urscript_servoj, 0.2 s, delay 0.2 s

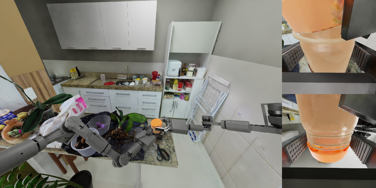R joints -47 52 24 -74 11 -47 -131, 545 -113 98, 17 98 -4, -99 17 -1, 75. L joints 14 96 22 -80 21 67 -129, 552 -124 47, 77 -61 -21, -62 -78 0, 77. Torso joints 316. Base. Camera 51 -2 594, 88 -1 -47, -1 -100 1
servoj([-0.8156, 0.9059, 0.4163, -1.2915, 0.1985, -0.8118, -2.2838]) # right
rq_move(18) # right
servoj([0.2396, 1.6744, 0.3802, -1.3968, 0.3663, 1.1607, -2.2451]) # left
rq_move(10) # left
set_torso([0.316])
set_base([0.000, 0.000, 0.0000])

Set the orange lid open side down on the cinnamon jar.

servoj([-0.8821, 0.9685, 0.4782, -1.1864, 0.2056, -0.9588, -2.3226]) # right
rq_move(51) # right
servoj([0.2414, 1.6728, 0.3792, -1.3943, 0.3648, 1.1645, -2.2439]) # left
rq_move(43) # left
set_base([0.000, 0.000, -0.0003])
